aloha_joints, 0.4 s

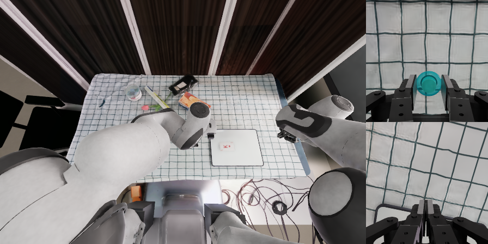R joints -19 12 -14 -132 4 143 -5, 444 -537 132, -1 -1 -100, -97 -25 1, 1. L joints -29 17 -9 -130 3 147 4, 423 -79 97, -1 -1 -100, -100 -3 1, 26. Camera 186 -22 865, 40 1 -92, 3 -100 0
[-0.502, 0.293, -0.150, -2.277, 0.058, 2.567, 0.062, 0.31, -0.324, 0.205, -0.242, -2.298, 0.063, 2.497, -0.084, 0.02]

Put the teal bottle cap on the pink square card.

[-0.585, 0.373, -0.160, -2.137, 0.095, 2.499, -0.055, 0.00, -0.330, 0.218, -0.241, -2.282, 0.086, 2.488, -0.106, 0.00]
